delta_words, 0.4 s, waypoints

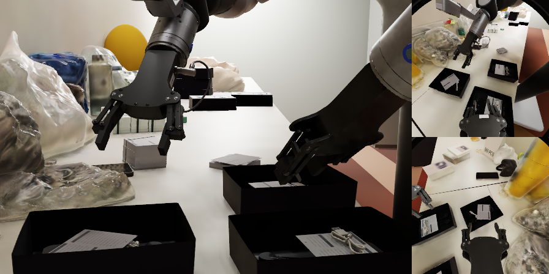R -84 105 564, -21 69 -70, -96 -1 28, 69. L 92 110 456, -36 67 64, 87 -1 50, 33. Camera 228, 0 18 98, 100 0 0

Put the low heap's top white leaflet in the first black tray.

R right 28 up 3 away 56 tipnear 1 cw 2 tipright 1 open 1 L right 0 tipaway 0 close 1
